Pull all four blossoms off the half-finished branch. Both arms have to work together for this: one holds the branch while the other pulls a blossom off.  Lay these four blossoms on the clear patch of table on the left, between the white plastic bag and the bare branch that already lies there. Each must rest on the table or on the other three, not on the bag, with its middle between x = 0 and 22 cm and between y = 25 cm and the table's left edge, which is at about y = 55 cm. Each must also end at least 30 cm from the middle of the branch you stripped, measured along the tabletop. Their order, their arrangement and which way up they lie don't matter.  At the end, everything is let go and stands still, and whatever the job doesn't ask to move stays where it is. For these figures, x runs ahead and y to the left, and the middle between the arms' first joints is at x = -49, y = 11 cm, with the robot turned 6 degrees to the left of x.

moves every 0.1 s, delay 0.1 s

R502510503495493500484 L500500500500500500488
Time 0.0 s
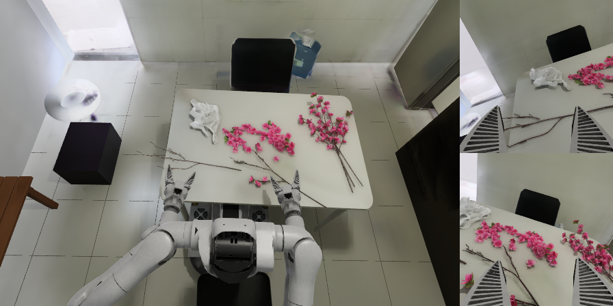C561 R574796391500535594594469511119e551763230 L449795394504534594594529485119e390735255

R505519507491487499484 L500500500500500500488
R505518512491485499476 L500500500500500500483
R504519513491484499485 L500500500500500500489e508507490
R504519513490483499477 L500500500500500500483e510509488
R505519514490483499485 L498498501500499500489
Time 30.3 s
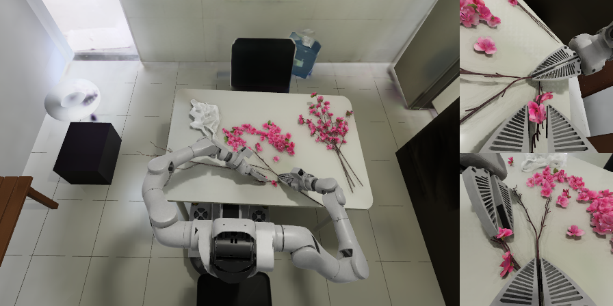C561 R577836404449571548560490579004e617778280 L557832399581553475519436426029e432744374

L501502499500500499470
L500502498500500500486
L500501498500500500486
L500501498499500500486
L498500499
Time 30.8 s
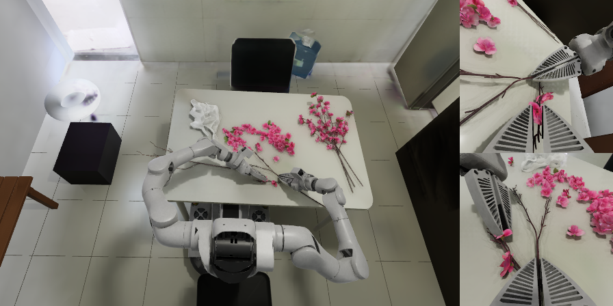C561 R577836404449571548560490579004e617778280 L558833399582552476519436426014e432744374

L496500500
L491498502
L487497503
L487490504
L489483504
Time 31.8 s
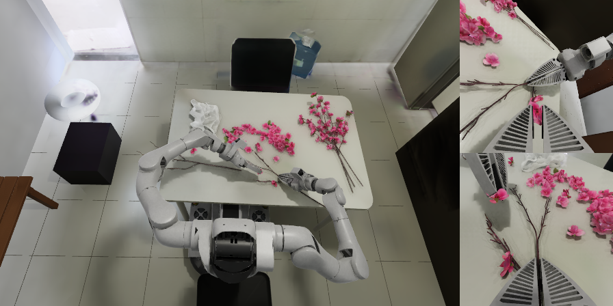C561 R577836404449571548560490579004e617778280 L549818403582552475519435426014e424736374

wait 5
L499498508502499499490e497502498
L494496526506496496490e492507495
L484497547510493492490e486515489
L468499564515490490490e481521484
L448505570518489491490e476525478
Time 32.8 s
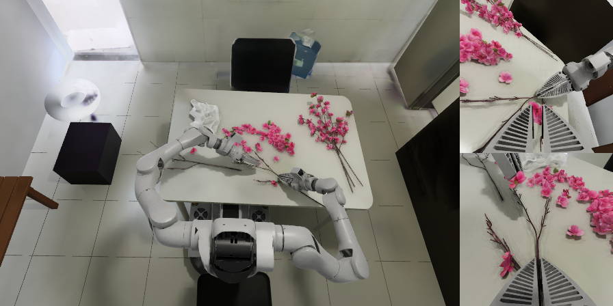C561 R577836404449571548560490579004e617778280 L545814418587547487519443420014e420739371

L428512565520489494490e474526473
L411523551521491499490e472525469
L400533532520494504490e472523467
L397541512517497508490e475519466
L402546494513499511490e477515468
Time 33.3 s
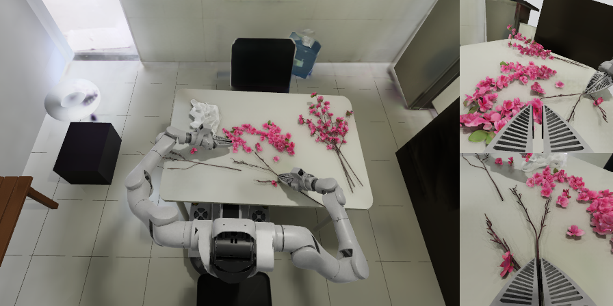C561 R577836404449571548560490579004e617778280 L505819447589542516528476407014e408749358

L414544483509501511490e481511472
L433537479506502510490e486507478
L459526484503501507490e492504486
L483513491501501503490e496502494
L495506495
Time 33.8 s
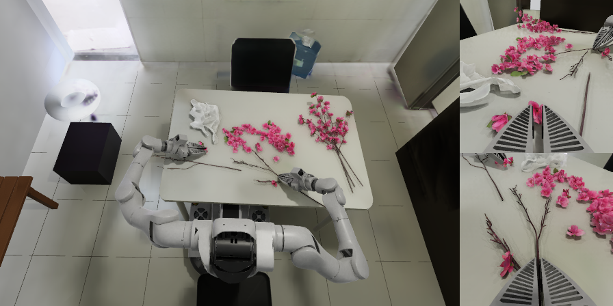C561 R577836404449571548560490579004e617778280 L473834443583552522529494405014e400753347

L499503498
L500503498
L500503498
L500502498
L500502498
hold
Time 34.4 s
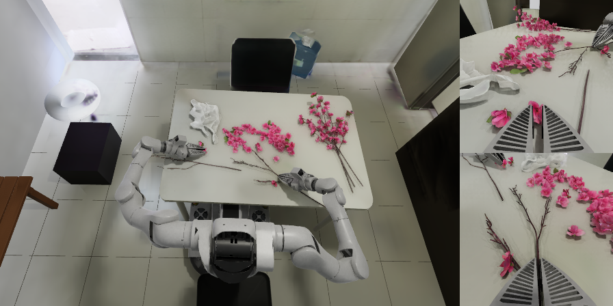C561 R577836404449571548560490579004e617778280 L472835442583552521529494404014e400753347

hold
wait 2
L500500500500500500526
L500501500500500500526
L499499500500500500521
L499498500
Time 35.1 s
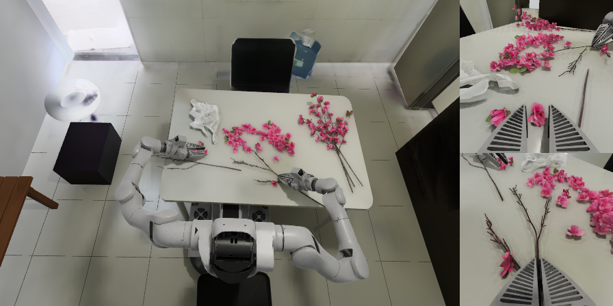C561 R577836404449571548560490579004e617778280 L472835442583552521528494404037e399753347

L496489500
L494482500e491485497
L490471499499499500482e487478495
L485461502500499501482
L490474502501499501493
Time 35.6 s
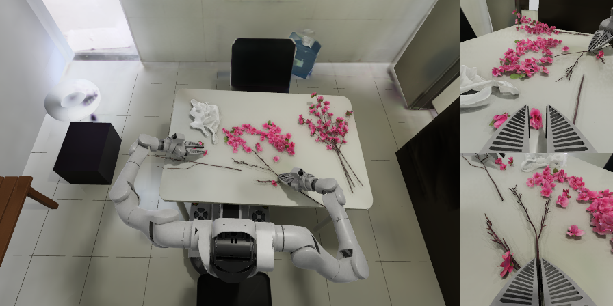C561 R577836404449571548560490579004e617778280 L470827441583552521528493404024e396748346

L496490502
hold
hold
hold
L522503497501505500500e506503507
L578509484505517502500e518510522
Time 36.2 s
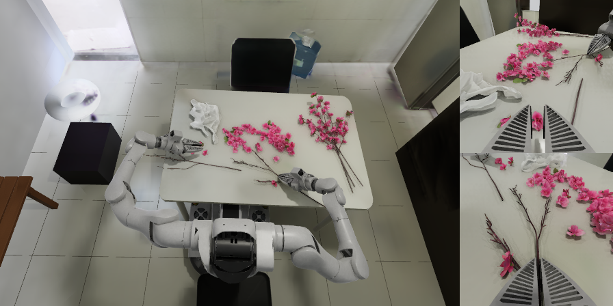C561 R577836404449571548560490579004e617778280 L469823441582553521528494404020e395746345

L644508462512532503500e534514538
L607496472510523500500e525509528
L619484457515527499500e532505531
L645488424521538501500e546503540
L606480441515528498500e535501529
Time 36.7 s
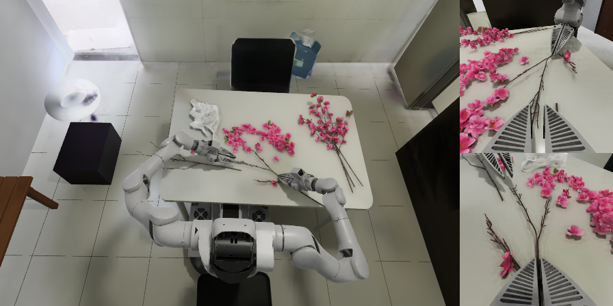C561 R577836404449571548560490579004e617778280 L524828419583556493483513402020e408750358

L578476449513522497500e530496522
L560490450512519499500e526497518
L538487468507512498500e516498511
L509494494502503499500
hold
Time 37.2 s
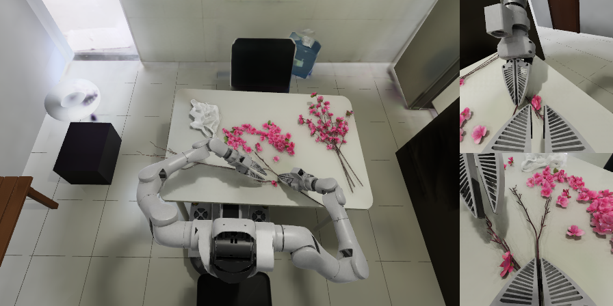C561 R577836404449571548560490579004e617778280 L555821396579556477454530416020e422750368

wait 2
L505504500
L510508499
L512510497
L512512496
L512512496
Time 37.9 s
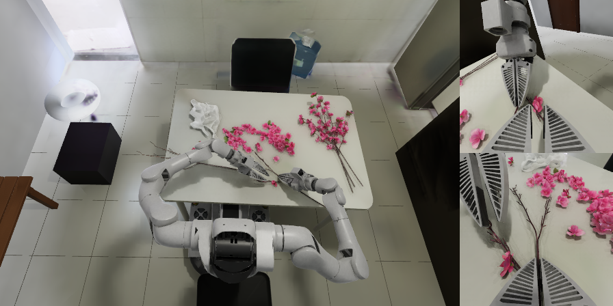C561 R577836404449571548560490579004e617778280 L558824396579556477454530417020e424751368

L512511495
L512511495
L512511496
L512511496
L513511496
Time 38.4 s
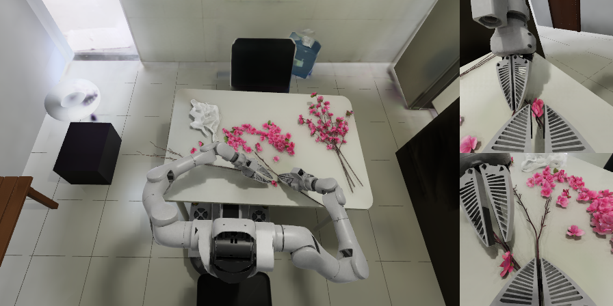C561 R577836404449571548560490579004e617778280 L564829395579556477454530417020e429754369

L513511495
L512511495
L509509496
L507507497
L505505498
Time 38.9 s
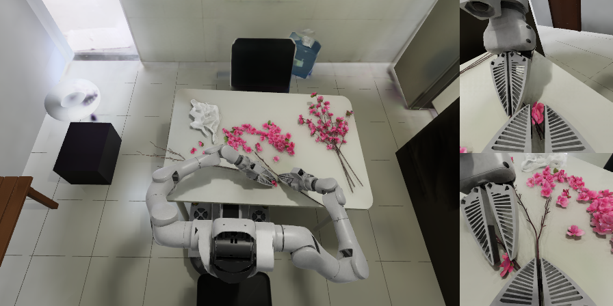C561 R577836404449571548560490579004e617778280 L569833393579556477454530417020e434756369

L503504498
L501502498500500499480
L500502498500500499480
L500502499500500500495
L500502500
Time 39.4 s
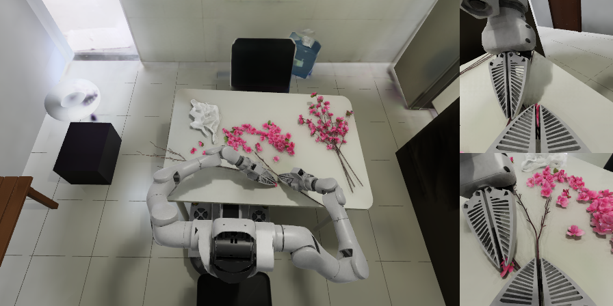C561 R577836404449571548560490579004e617778280 L570834393580555477454531417004e435757369

hold
L499502499
L497502498
L495501497
L491501494
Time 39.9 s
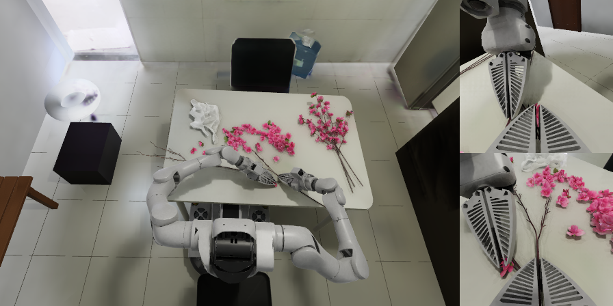C561 R577836404449571548560490579004e617778280 L570834393580555476454531417004e434757369

L489501492
L489493494
L490486496
L487468505
L483456512
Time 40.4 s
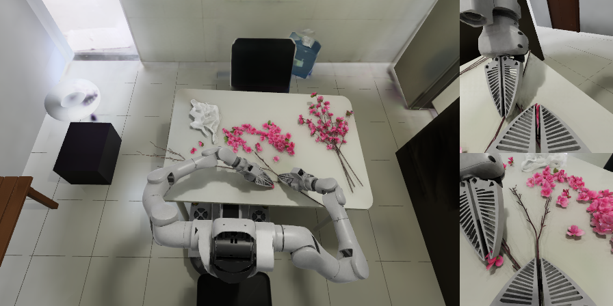C561 R577836404449571548560490579004e617778280 L565830390580556476454530417004e428756368

L489470511
L496490505
L499498500
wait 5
L501496505499497498496e498502498
L501487519495489494496e490509490
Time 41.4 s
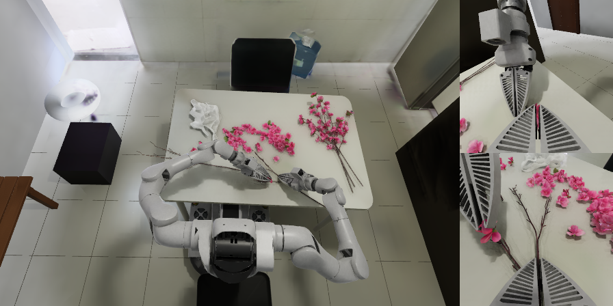C561 R577836404449571548560490579004e617778280 L562820393580555477455531416004e423752367

L496480538489478489496e480518479
L480483555484468486496e471523468
L456494567480461487496e464524458
L428511571478457490496e461521449
L405532563477457495496e460516444
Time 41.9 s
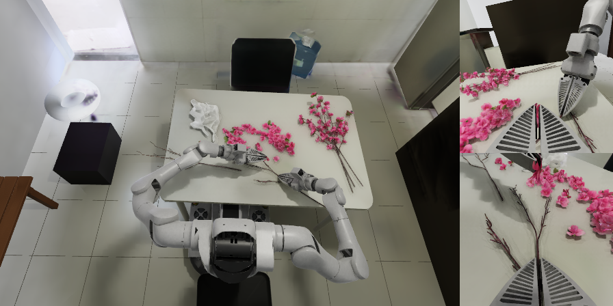C561 R577836404449571548560490579004e617778280 L552807423593534513509513401004e411758355

L389549545477459500496e462508443
L386557523478464503496e466499445
L394559502480470506496e471492451
L410553489483477508496e478489460
L433541482487484508496e484489471
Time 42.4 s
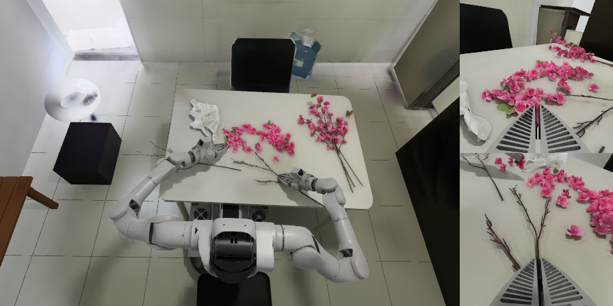C561 R577836404449571548560490579004e617778280 L499824444569547555568484429004e394760331

L461527484491491505496e491493483
L485515490496497502496e497497493
L496506496
L499502499
hold
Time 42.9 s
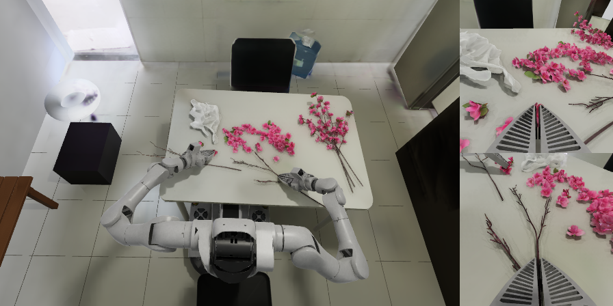C561 R577836404449571548560490579004e617778280 L485833440559556558577482439004e389757324

hold
hold
R500500500500500500514 L500502500500500500534
R500500500500500500514 L500502500500500500534
R501499500500500500512 L499500500500500500523
R501498500 L499498500
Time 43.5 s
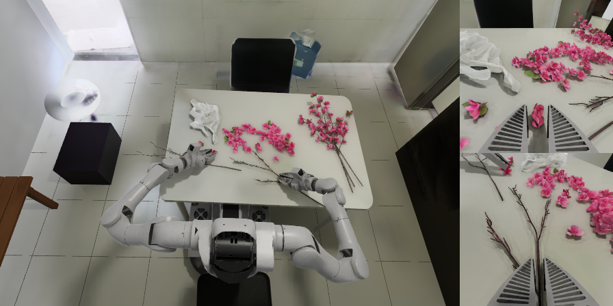C561 R577836404449571548560490579016e617778279 L485833440559556558577481439035e389756323

R504490497 L496489499
R506483493 L494481498
R506476488500500500514 L490473496
R508472485499500500514 L487467494
R507475485499500501533 L488471494502500499519
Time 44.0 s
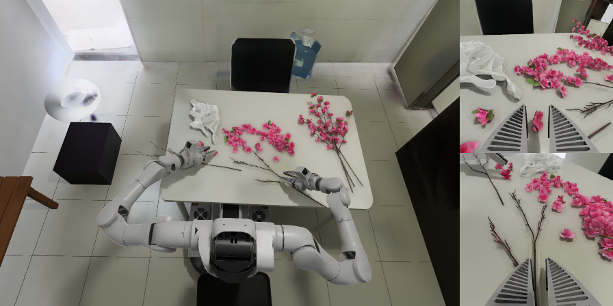C561 R581827402450571549560489579026e618776278 L482823440560555558577481439036e387752322

R506478487499500501527 L490479494505499498519
R502488491499500501514 L496491493503499498510
R498498495e504494497 L500502494e500504494
R498500498e504495498 L500502498e501506498
L501502498
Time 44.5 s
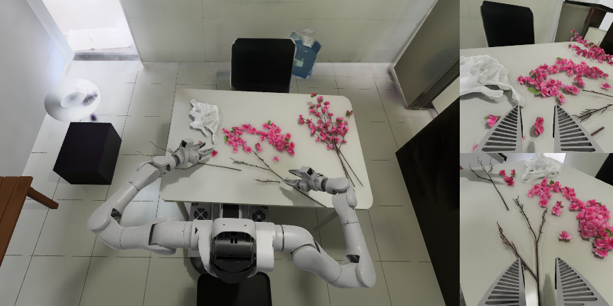C561 R583820398449572548561490579055e620773275 L479815438560551561577482439054e384746317

hold
hold
hold
hold
hold
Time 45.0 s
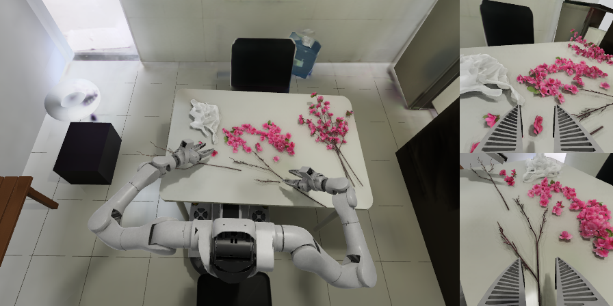C561 R583820398449572548560490579055e620773275 L479816438560551561577482439054e384746316

hold
hold
hold
hold
hold
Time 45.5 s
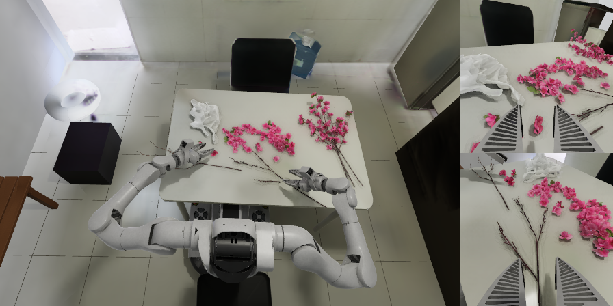C561 R583820398449571548560490579055e620772275 L479816438560551561577482439054e384746316

hold
hold
hold
hold
hold
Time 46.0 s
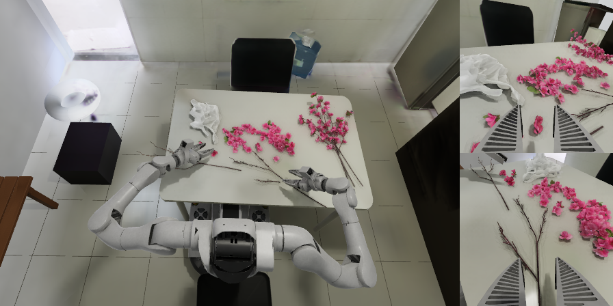C561 R583820398449571548560490579055e620772275 L479816438560551561577482439054e384746316

done
